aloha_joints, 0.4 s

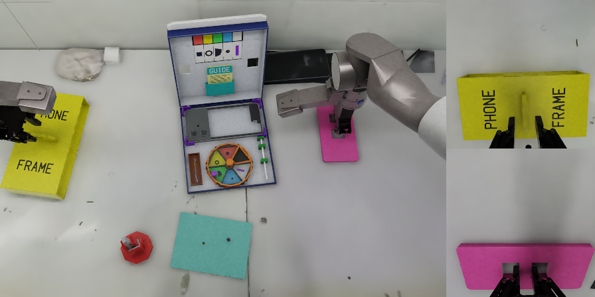R joints 92 29 -128 -62 27 25 59, 515 -272 15, 1 -14 -99, 100 3 0, 15. L joints -106 56 129 -69 -29 -7 -70, 464 383 104, -3 -22 -98, -99 13 0, 28. Camera 149 -1 863, 34 -1 -94, 0 -100 1
[-1.848, 0.978, 2.252, -1.207, -0.509, -0.114, -1.214, 0.40, 1.611, 0.498, -2.235, -1.086, 0.466, 0.429, 1.033, 0.22]

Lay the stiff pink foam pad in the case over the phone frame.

[-1.848, 0.978, 2.252, -1.207, -0.510, -0.114, -1.214, 0.39, 1.659, 0.516, -2.236, -1.131, 0.463, 0.443, 1.062, 0.00]
